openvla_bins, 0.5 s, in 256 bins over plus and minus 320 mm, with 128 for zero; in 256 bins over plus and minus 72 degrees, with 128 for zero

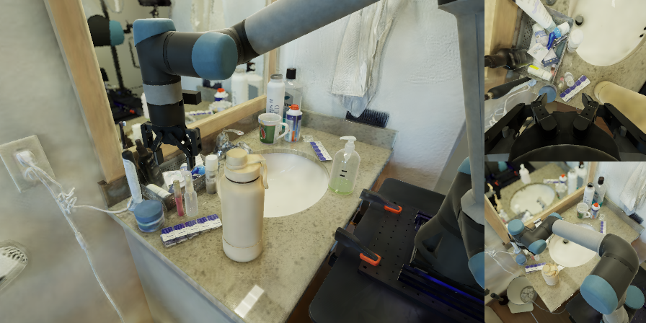R -161 3 630, 1 86 51, 95 15 -27, 76. Camera 499, 0 -86 -51

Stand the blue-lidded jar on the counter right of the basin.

102 157 139 128 128 128 255
